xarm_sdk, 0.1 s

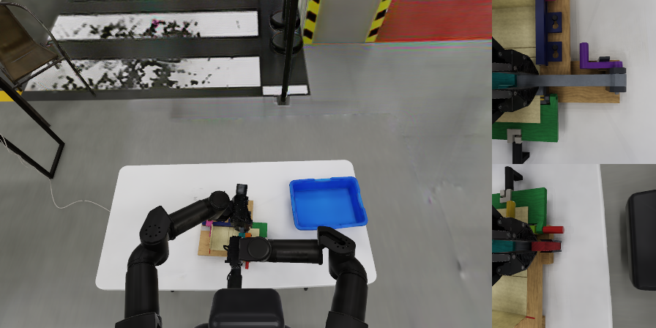R 334 26 70, 17 -1 -99, 5 100 0, 14. L 451 19 62, 1 -1 -100, -6 -100 1, 18. Camera 55 -30 1339, 49 2 -87, 1 -100 -2
right.set_servo_cartesian([334.4, 26.2, 69.7, -179.9, 9.5, 177.0])
right.set_gripper_position(113)
left.set_servo_cartesian([450.8, 19.3, 61.7, 179.7, -0.4, -3.4])
left.set_gripper_position(146)

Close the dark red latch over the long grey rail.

right.set_servo_cartesian([334.1, 25.9, 66.7, -179.9, 9.5, 177.0])
right.set_gripper_position(220)
left.set_servo_cartesian([449.9, 19.1, 58.4, 179.6, -0.4, -3.4])
left.set_gripper_position(250)
